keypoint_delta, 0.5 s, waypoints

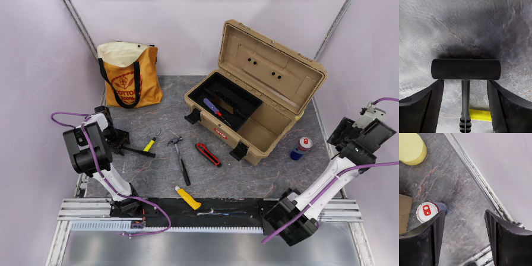R 490 705 358, 43 59 69, 85 1 -53, 56. L -389 939 447, -11 99 2, 30 1 95, 56. Camera 954, -2 87 49, 100 3 0

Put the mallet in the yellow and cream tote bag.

R500500500496500503504500498 L500500500483499447517501553
